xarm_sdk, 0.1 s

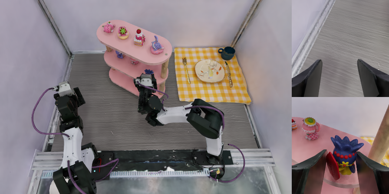R 348 19 259, 97 -8 22, -10 -99 8, 46. L 296 415 165, 91 33 -25, 34 -94 0, 60. Camera -174 26 955, 50 0 -87, -1 -100 -1
right.set_servo_cartesian([348.4, 19.1, 259.3, 21.0, -76.6, 153.5])
right.set_gripper_position(448)
left.set_servo_cartesian([296.0, 415.0, 165.2, 179.0, -75.4, 20.9])
left.set_gripper_position(580)

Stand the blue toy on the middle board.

right.set_servo_cartesian([357.4, 20.1, 264.0, 7.3, -74.1, 167.4])
right.set_gripper_position(1)
left.set_servo_cartesian([296.1, 413.6, 162.6, 179.4, -74.8, 20.2])
left.set_gripper_position(585)
